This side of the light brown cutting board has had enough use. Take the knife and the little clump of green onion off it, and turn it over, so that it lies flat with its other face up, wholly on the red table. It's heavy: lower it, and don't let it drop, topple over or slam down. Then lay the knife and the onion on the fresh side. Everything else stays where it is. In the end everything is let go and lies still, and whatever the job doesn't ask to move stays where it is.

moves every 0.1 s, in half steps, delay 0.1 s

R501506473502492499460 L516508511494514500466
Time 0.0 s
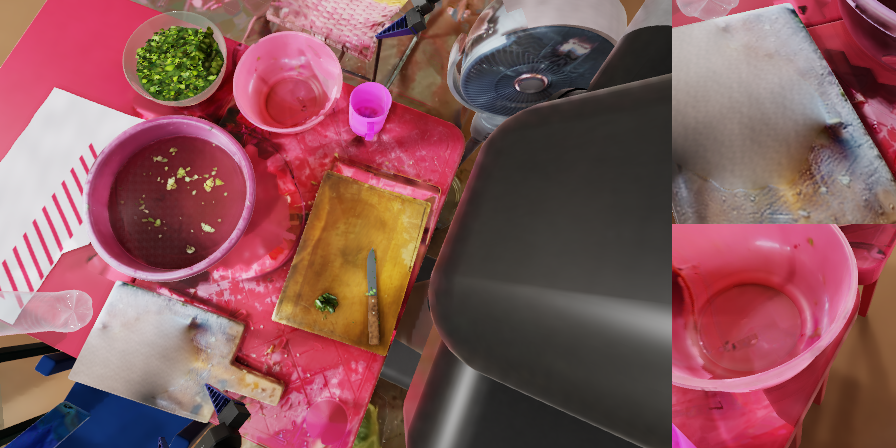C578 R514658390419558490488501599104e601576350 L434659208439557555565497576103e530632138

R500510446505484497460 L531514523487526501466
R500518404506472493460 L556528538480546498479
R499524377508464492473 L575536552471562498500
R500526359508460492486 L584542557467568499500
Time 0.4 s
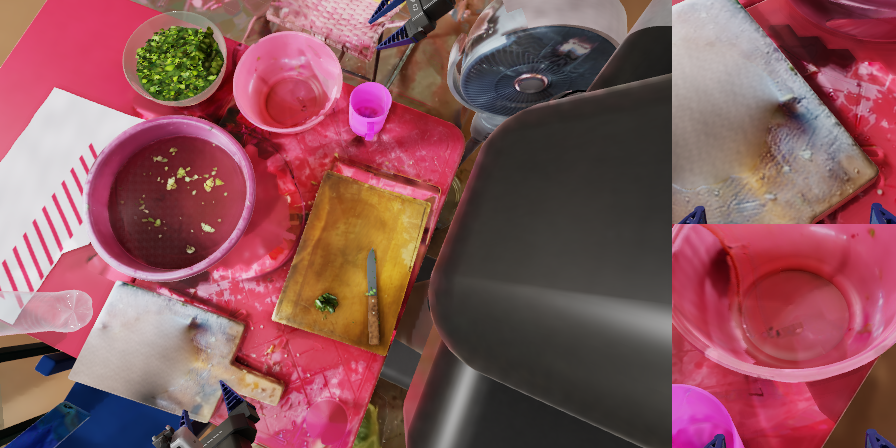C578 R515661373425562478470497595049e603574348 L444664215458566562586507551070e523628134

R500526357508460492500 L586542563467572499500
R501526355508458492500 L586540563469574500500
R502526353508458492500 L583538560469572500500
R500526359508460492500 L576536554471564500500
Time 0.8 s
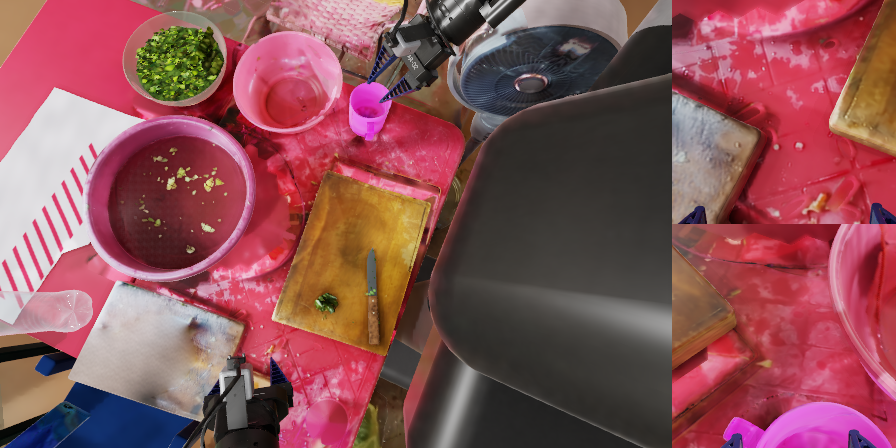C578 R515668344438569463443493582045e602571348 L463673227491581558599512499070e504623135

R500524365508462492500 L569530550475560501500
R501516399506470493500 L566530547475558501500
R501510430503480497500 L564530547475556501500
R500506469502490499500 L564530547475556501500
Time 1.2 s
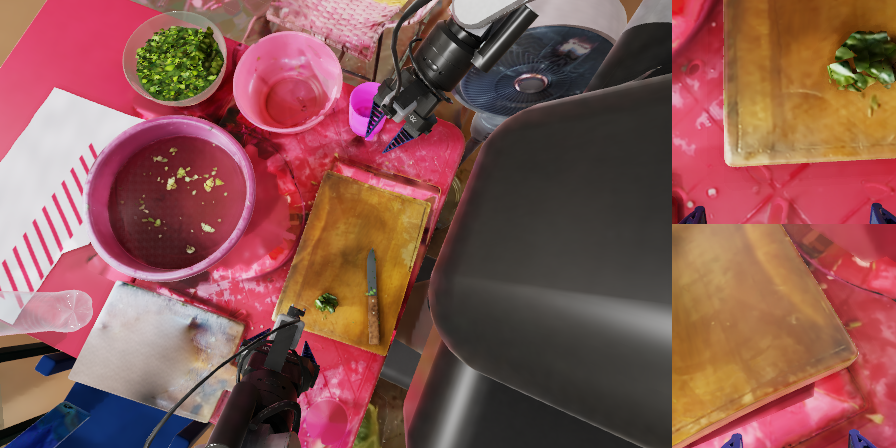C578 R515672323450574455427492568045e597568350 L477680237511590541590508457070e484626148

R499500487 L564528547475556501500
L548522536481544501500
L532516526487530501500e457492565
L514510510494514500500e474484528
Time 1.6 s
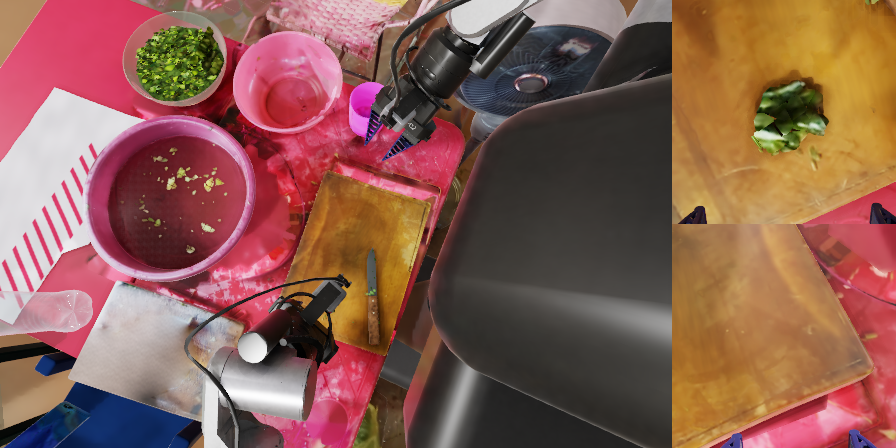C578 R515671322451574454426492567045e595568351 L487684244521595523572501431070e474630165

L501502502
hold
hold
hold
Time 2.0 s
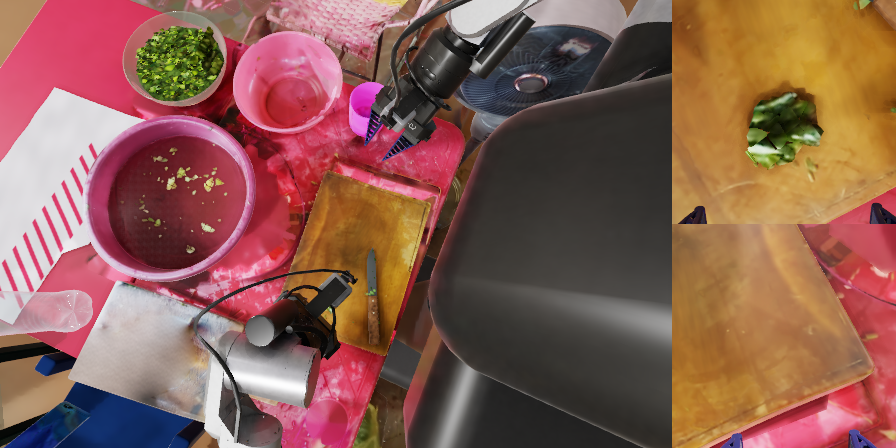C578 R515671321451574454426492567045e595568351 L487685245522595522571500429070e471630168

L505522505500508500500
L509546513500516500500
L515562514498518499500
L517568515498516499500e505514520
R501504482500496500500 L518558511499508498500e504512514
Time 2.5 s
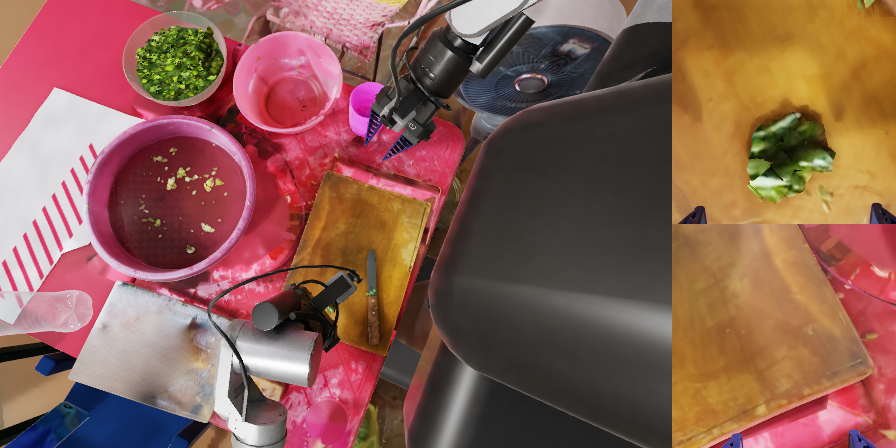C578 R515671321451574454426492567045e594568351 L490696248524595520562501421070e473632171

R500508463502490499500 L512548508
R502510440503484497500 L507528504
R498510431505480497500 L506514500
R500510432503480497500 L502504501500500500460
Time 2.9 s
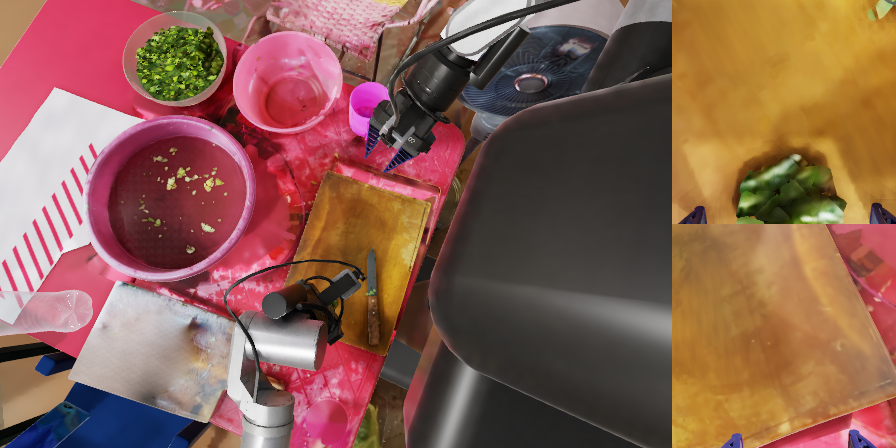C578 R515674312457576452419492559045e589568353 L491702249524595519561500421070e474634172

R499506437503482497500 L502502499500502500460
R499506446503484497500 L502502501500500500460
R496504447502484499500 L502502501500500500463
R499506452502486499500 L500502500500500500465e490490499
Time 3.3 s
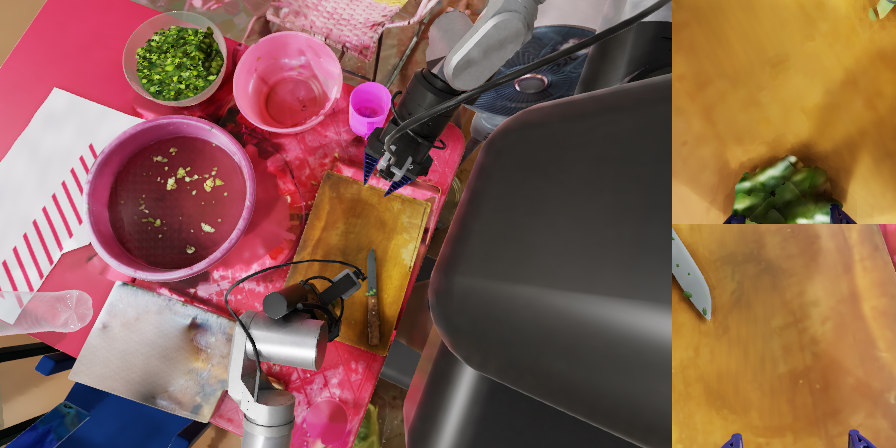C578 R515676301465579449413493549045e579568356 L491702249524595519561500421036e473634172

R500504454502486499500 L501502498500500500465e487488501
R502504457502486499500 L501476496500500500465
R500506456502486499500 L500452492
R499506450502486499500 L490446456501482502490
